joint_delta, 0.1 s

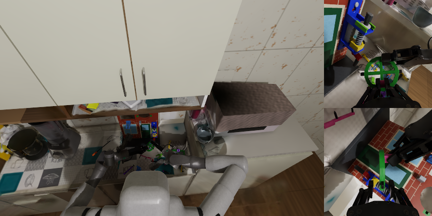R joints 89 44 -117 -117 -26 32 15, 469 -1 173, 68 54 -49, 9 60 79, 32. L joints -10 40 21 -106 -63 39 -22, 444 50 163, 44 -84 -31, -68 -54 50, 9. Camera -78 -32 1231, 63 -2 -77, -1 -100 2

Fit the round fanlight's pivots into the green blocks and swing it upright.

R495481502518501501502482 L500500500500500500500491
